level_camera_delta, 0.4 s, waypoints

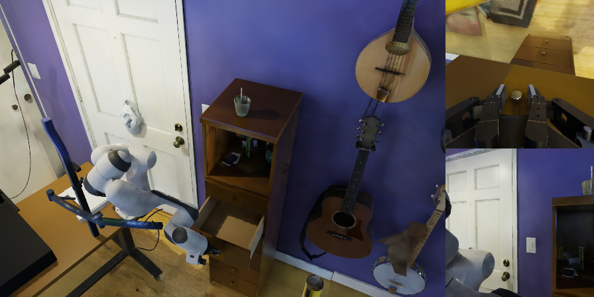R -49 1451 931, 42 86 30, -87 28 42, 30. Camera 858, 0 64 77, 100 1 0

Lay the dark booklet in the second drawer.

R490463495500499500504
